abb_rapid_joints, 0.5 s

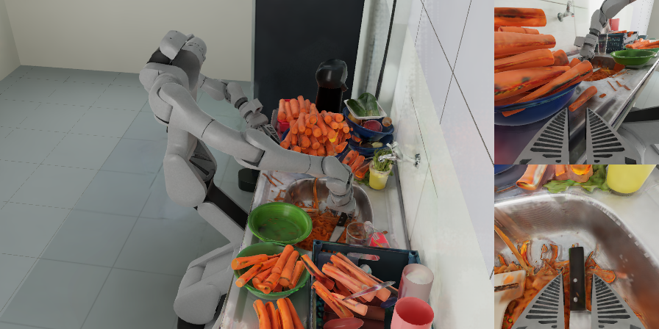R joints -13 -20 -100 -52 46 -23 42, 365 6 52, 11 47 -87, 97 -23 0, 49. L joints 147 36 -31 -104 -31 -22 -50, 49 312 154, 68 -63 -37, -69 -72 -6, 29. Base. Camera 287 -1573 1344, -16 81 -56, 98 19 0
T_ROB_R: MoveAbsJ [-13.1,-20.4,-100.3,-52.1,45.9,-23.2,42.0], vmax, fine, tool0;
T_ROB_R: g_MoveTo 49.5;
T_ROB_L: MoveAbsJ [147.4,36.3,-30.7,-104.4,-31.0,-21.6,-50.4], vmax, fine, tool0;
T_ROB_L: g_MoveTo 29.1;
Set_base [0.0,0.0,0.0];

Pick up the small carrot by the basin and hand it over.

T_ROB_R: MoveAbsJ [-6.8,-31.3,-98.2,-70.9,51.9,-34.3,37.8], vmax, fine, tool0;
T_ROB_R: g_MoveTo 50.1;
T_ROB_L: MoveAbsJ [142.8,37.2,-25.9,-105.0,-29.5,-18.0,-46.5], vmax, fine, tool0;
T_ROB_L: g_MoveTo 28.9;
